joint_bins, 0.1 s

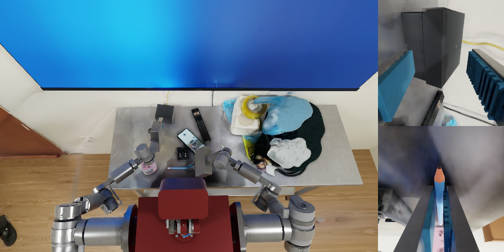R joints 130 -87 27 72 57 -62 -38, 338 -30 17, 1 57 -82, -100 1 -1, 7. L joints -106 -93 143 -75 -135 -48 21, 584 130 81, 89 -12 -44, 44 -5 90, 46. Camera -36 -6 1311, 44 -2 -90, -2 -100 1

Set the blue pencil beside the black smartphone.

128 128 128 128 128 128 128 74 128 128 128 128 128 128 128 157
